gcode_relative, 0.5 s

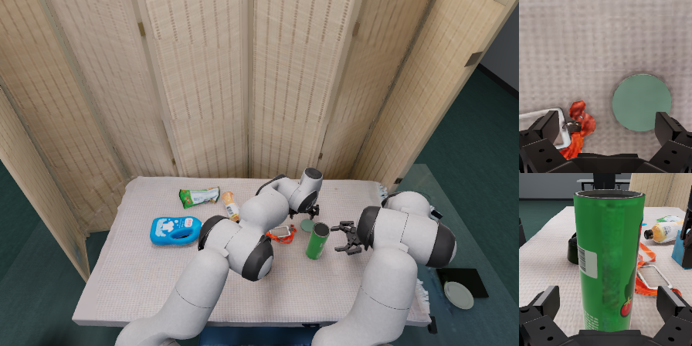R 457 -320 130, 0 97 -26, 100 0 0, 85. L 605 -204 71, 4 1 -100, -4 -100 -1, 85. Camera -96 21 1134, 68 -2 -73, -1 -100 2

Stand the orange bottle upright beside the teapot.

T1 G91 G1 X0.3 Y-29.0 Z22.2 A0.0 B0.0 C0.0 S85.0
T2 G91 G1 X1.9 Y133.9 Z35.7 A0.7 B-8.5 C10.5 S84.9
